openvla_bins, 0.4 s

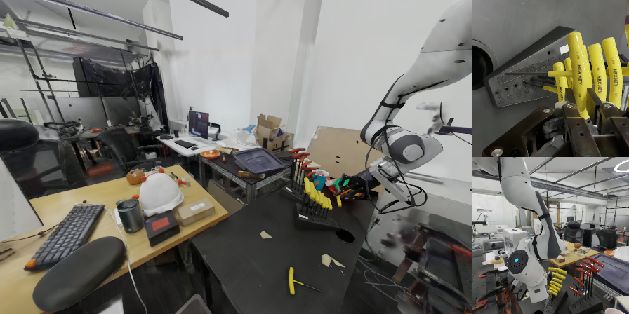R 454 173 654, -63 65 43, -65 -74 17, 13. Camera 565, 1 -93 -36

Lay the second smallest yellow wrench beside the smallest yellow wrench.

95 142 103 109 131 71 0
